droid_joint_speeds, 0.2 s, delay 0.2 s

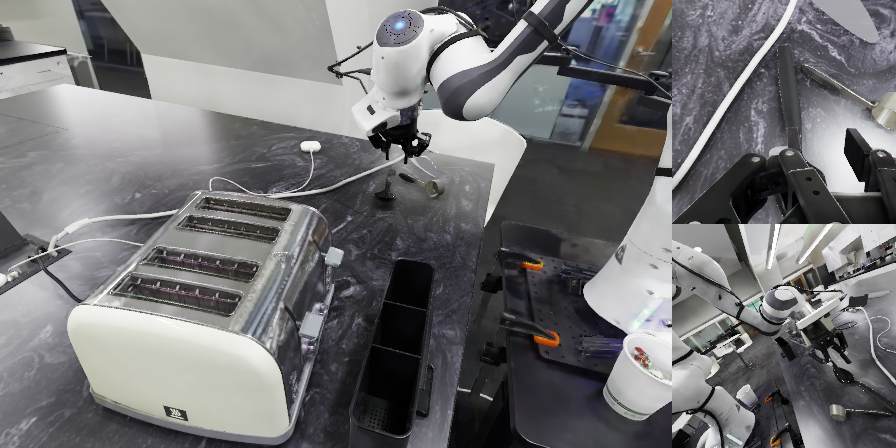R joints 1 4 -9 -138 -51 135 -58, 478 -176 109, 1 -57 -82, -100 3 -3, 39. Camera 383 631 464, 23 -79 -57, -95 -30 4

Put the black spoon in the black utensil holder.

[-0.01, 0.07, -0.02, 0.01, -0.09, 0.05, 0.01, 0.56]
